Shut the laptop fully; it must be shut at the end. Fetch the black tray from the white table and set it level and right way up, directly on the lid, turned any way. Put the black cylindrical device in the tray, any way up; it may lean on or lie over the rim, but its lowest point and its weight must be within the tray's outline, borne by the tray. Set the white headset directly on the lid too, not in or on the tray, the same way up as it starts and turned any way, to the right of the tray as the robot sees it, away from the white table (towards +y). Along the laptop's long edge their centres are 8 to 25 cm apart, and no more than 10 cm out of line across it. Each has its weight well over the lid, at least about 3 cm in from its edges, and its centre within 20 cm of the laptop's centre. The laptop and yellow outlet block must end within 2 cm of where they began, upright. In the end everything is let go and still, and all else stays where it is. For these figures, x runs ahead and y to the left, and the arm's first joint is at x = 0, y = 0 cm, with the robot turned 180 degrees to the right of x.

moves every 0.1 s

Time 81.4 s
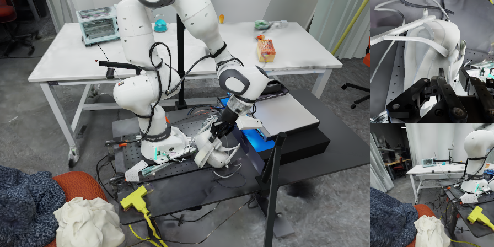C543 R530696432455588485427454450030e476554461

R501499499500500499470
R501499499500500499470
R500499500500500500474
R500499500500500500482
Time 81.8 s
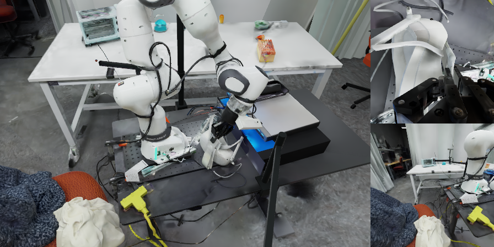C543 R530696431455588484427454450010e476554462

R501499501500500500490
R501499501500500500491
R501499501500500500491
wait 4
R496487496
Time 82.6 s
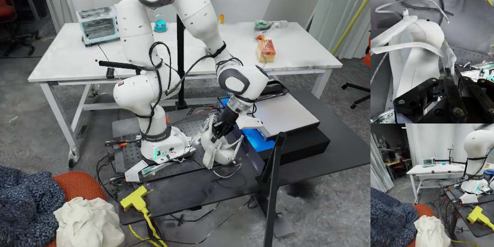C543 R530695431456588484427454450010e475554463

R492474491
R489462487
R487455485
R489451487
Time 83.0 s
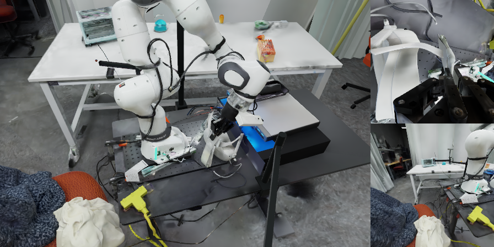C543 R528687427455588484426453451010e468556468

R490448490
R493447494e458515527
R496445497e463514521
R497460498
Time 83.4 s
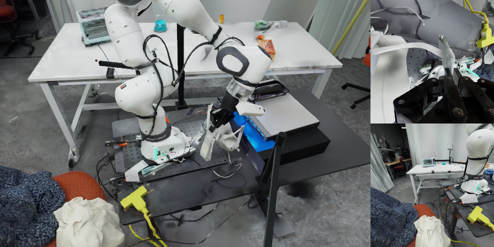C543 R526673426456588483426453451010e457559475

R497475498
R497487498
R497493499
R497495499
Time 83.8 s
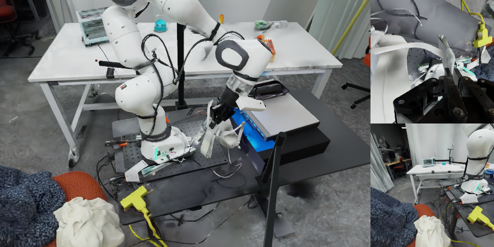C543 R526669426456588483426454451010e454560477

R497495499
R498495499
R499496499
R500497499
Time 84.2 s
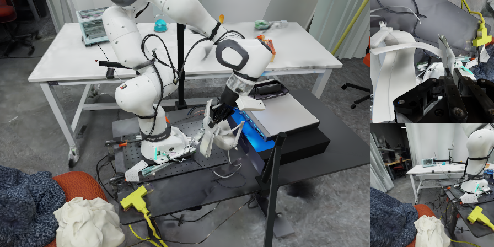C543 R525668426456588484427454450010e454560477

hold
hold
hold
hold
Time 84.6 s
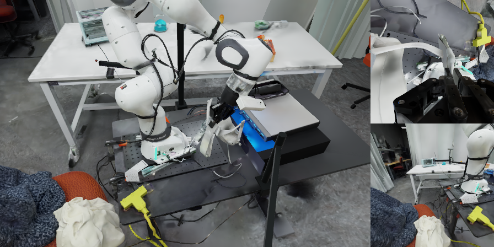C543 R526668425456588484427454450010e453561477

hold
hold
R499502499
hold
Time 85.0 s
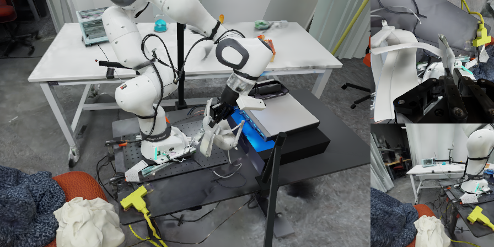C543 R526668425456588484427454450010e454561477

hold
hold
hold
hold
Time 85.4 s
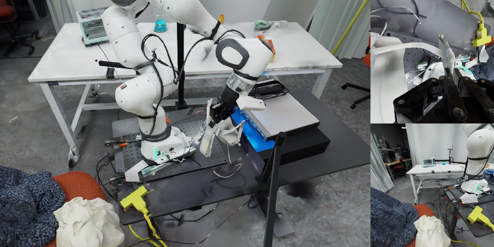C543 R526668425456588484427454450010e454561477

hold
hold
hold
hold
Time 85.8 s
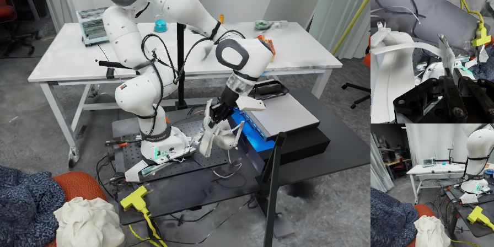C543 R525668425455588484427454450010e454561477

hold
hold
hold
hold
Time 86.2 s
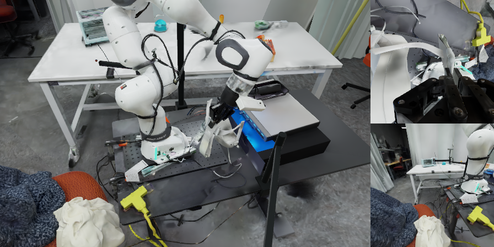C543 R525668425455588484427454450010e454561477

hold
hold
hold
hold
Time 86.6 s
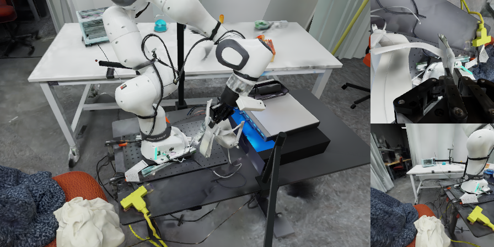C543 R526668425455588484427454450010e454561477

hold
hold
hold
hold
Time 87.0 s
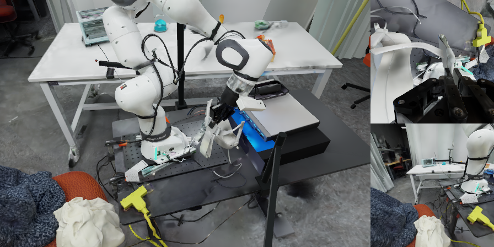C543 R526668425456588484427454450010e454560477

hold
hold
hold
hold
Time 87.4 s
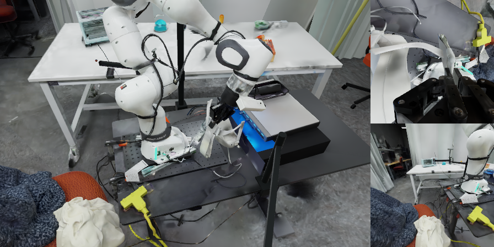C543 R526668425456588484427454450010e454560477

hold
hold
hold
hold
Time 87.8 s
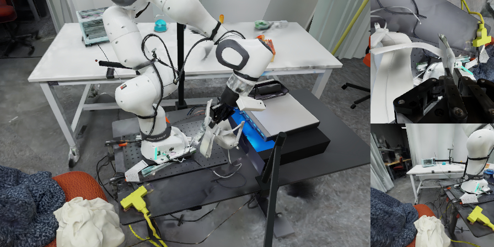C543 R526668425456588484427454450010e454560477

hold
hold
hold
hold
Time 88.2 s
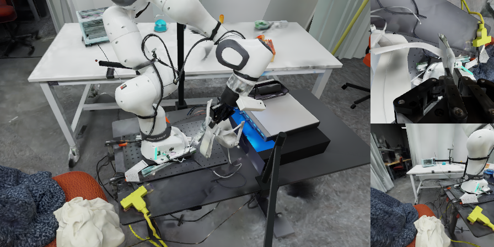C543 R526668425456588484427454450010e454560477

R505486502
R509472504500501500491
R514459507
R517450507
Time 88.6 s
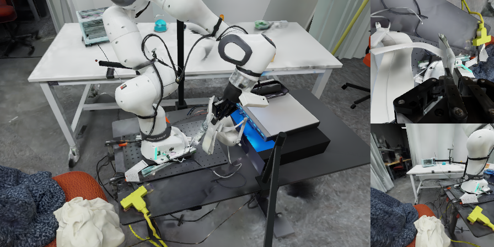C543 R529663427456589485426455450010e454560477

R521450508500502501491
R524452509
R530460511499503501491
R535467513499503502491
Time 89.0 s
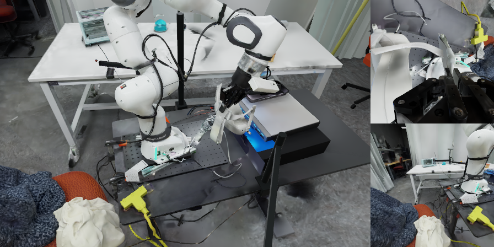C543 R536651430458590485425457450010e456560476

R540478515499503503491e536482469
R544485516500503504491e543480462
R546491518500503504491
R548494519501503504491
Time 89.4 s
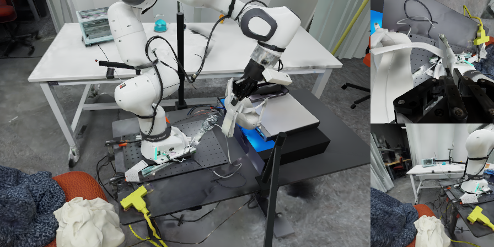C543 R548647434458589484425456451010e464556469

R549496519501503503491
R550496520502503503491
R550495520502503503491
R550495521502503503491
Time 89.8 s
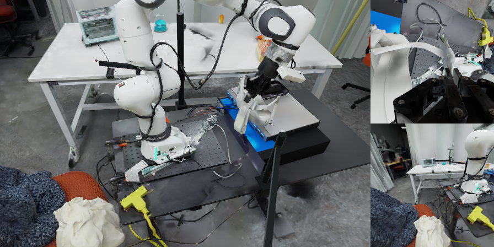C543 R561647439457589483425455453010e476553456

R551495521503503503491
R552495523504504502491
R553496524505504502491
R553497525505504502491
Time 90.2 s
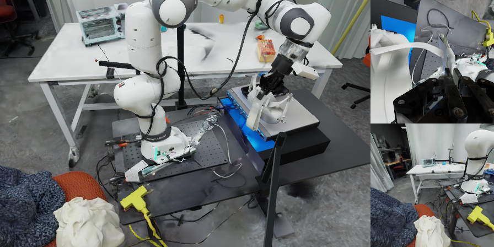C543 R574646443457589483424454454010e491554436

R553498527504504502491e570536444
R552499528503503503491
R551498528502503502491
R551497528501502502491
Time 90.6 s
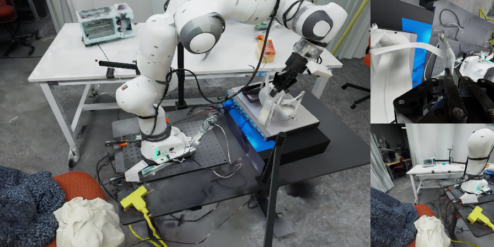C543 R588647448456589486423455454010e508563424

R550500526501503502491
R549502525501503502491
R536502520501502502491
R524511515
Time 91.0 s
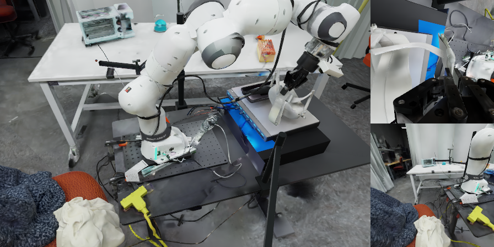C543 R600650453455589487423455455010e521573423

R514516511
R509515508
R507514508
R508512509
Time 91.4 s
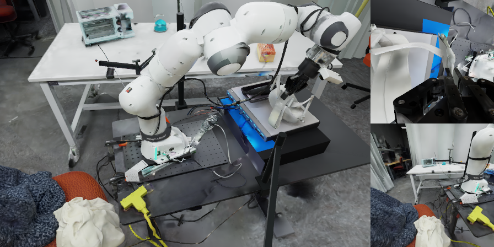C543 R601656454453587488424453455010e525577422

R508507509
R509506511
R510505511
R510506511
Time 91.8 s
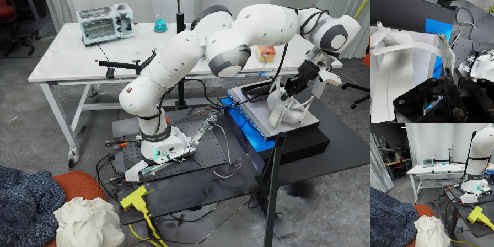C543 R602658455453588488424453454010e526579422

R510508510
R510509510
R509511509
R509510508
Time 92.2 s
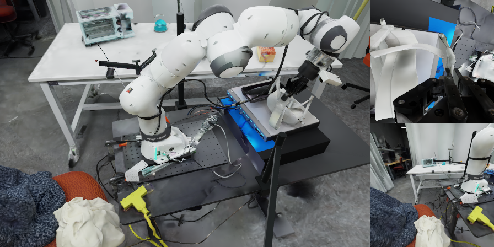C543 R603660456453588489424454454010e527580423

R507508506
R507506505
R506504505
R505503504
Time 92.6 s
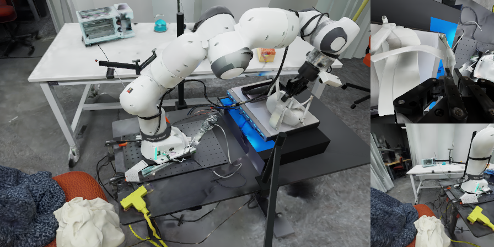C543 R604660457453588489424454454010e528581423

R505503504
R505503504
R504503503
R503502502
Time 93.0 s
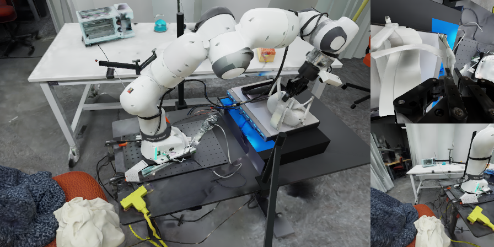C543 R605661458454588487423454455010e528581424

R501501502
hold
hold
hold
R499500500500500500540
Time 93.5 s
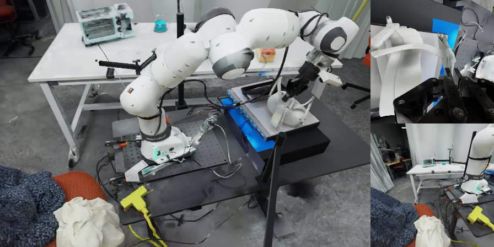C543 R605661458454588487423454455011e529581424

R499500500500500500540
R499500500500500500540
R499500500500500500540
R498500500500500500540
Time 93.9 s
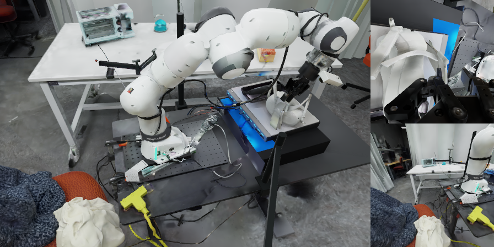C543 R605661458455588487423454455042e529581424

R498500500500500500534
R498500500500500500526
R498500500500500500517
R498500500500500500508
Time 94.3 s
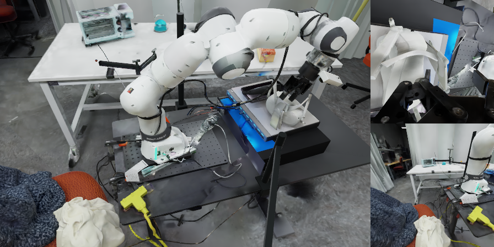C543 R606661458455588487423454456072e529581424

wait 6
R499498499
R506489501
R513480503
R518471505
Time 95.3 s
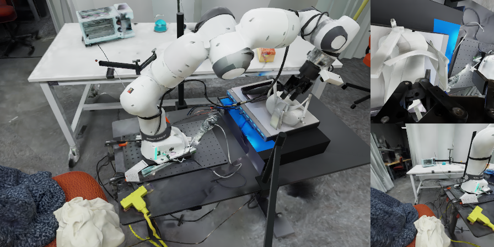C543 R607659458456589488422455456072e529582425

R521465506
R520464507500499502507
R520466505500499502507
R517468503501499503514
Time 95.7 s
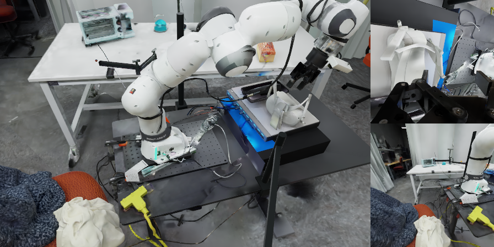C543 R611647460457589487421456457080e531583430

R514469501501499503509
R510480500501499503506
R508490500501499503500
R506500499501499503500
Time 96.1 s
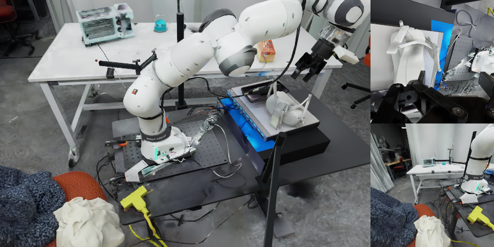C543 R613640461457589488421456457088e533586434

R504504498501498503500
R503505498500498503500
R503504497500498503500
R503502498
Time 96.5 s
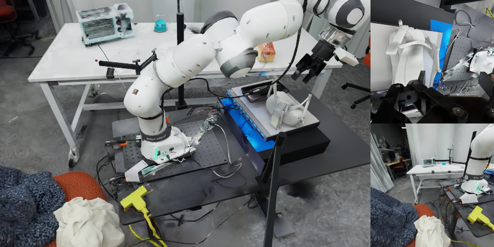C543 R613641461454588487423454456088e535588435

R504500499
R504497499
R503495498
R501496498
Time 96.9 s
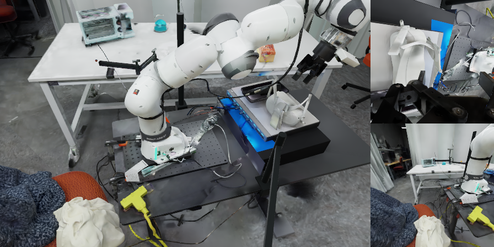C543 R614641460454588488423454455088e536590437

R500498499
hold
hold
hold
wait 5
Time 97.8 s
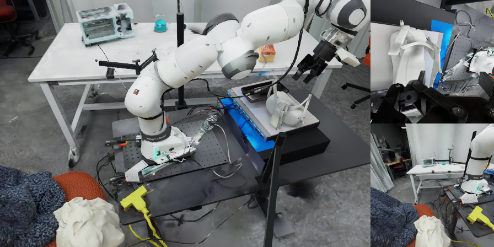C543 R614641460454588488423454455088e536590437

hold
hold
hold
R500498499
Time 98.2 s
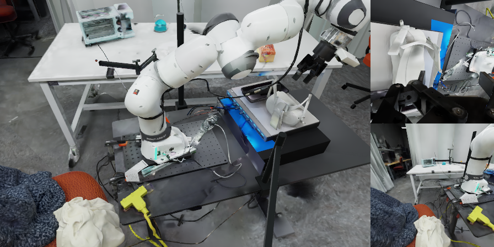C543 R614641460454588488424454455088e536590437

hold
hold
hold
hold
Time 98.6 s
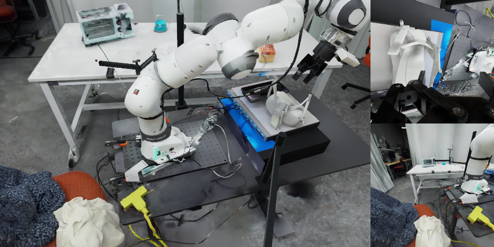C543 R614641460454588488424454455088e536590437

done
